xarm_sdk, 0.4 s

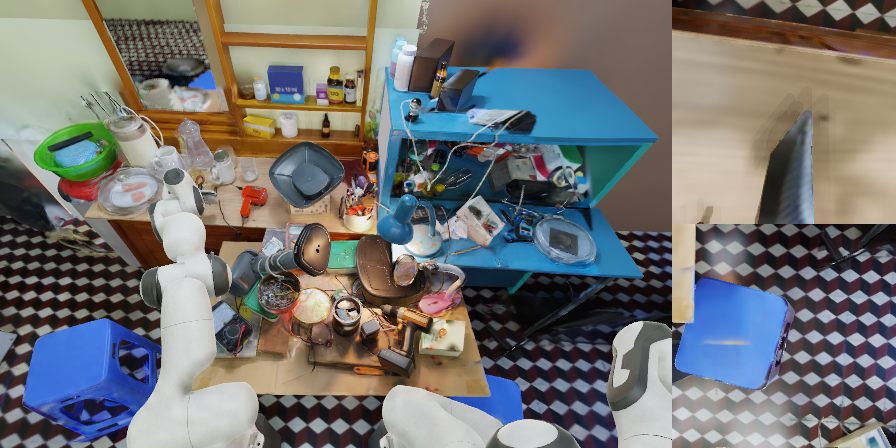R 71 -711 347, -1 0 -100, 6 -100 0, 23. L 816 569 122, 40 14 -91, -13 99 9, 27. Camera -112 -23 1149, 63 0 -78, 2 -100 2
right.set_servo_cartesian([71.2, -711.4, 346.8, -179.9, 0.4, 3.7])
right.set_gripper_position(251)
left.set_servo_cartesian([816.3, 568.6, 122.0, 174.0, 24.2, -175.2])
left.set_gripper_position(298)

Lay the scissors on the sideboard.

right.set_servo_cartesian([71.2, -711.4, 346.7, -179.9, 0.5, 3.6])
right.set_gripper_position(263)
left.set_servo_cartesian([815.4, 568.3, 109.4, 174.2, 24.2, -175.1])
left.set_gripper_position(271)
